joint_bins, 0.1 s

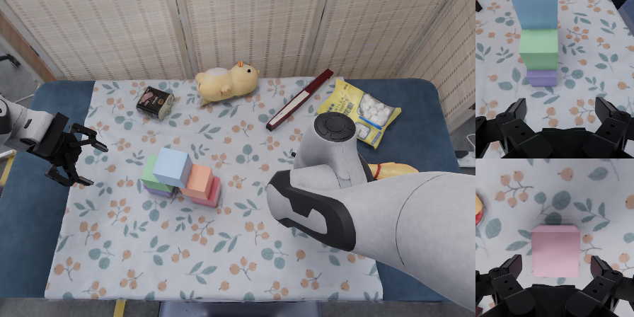R joints -3 7 12 -145 -3 152 84, 454 -178 99, -1 1 -100, -88 48 1, 85. L joints 29 15 -7 -119 -28 111 95, 492 343 177, -12 -56 -82, -98 22 0, 85. Camera 195 -26 871, 41 2 -91, 0 -100 -2

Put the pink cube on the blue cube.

128 128 128 128 128 128 128 254 128 128 128 128 128 128 128 254
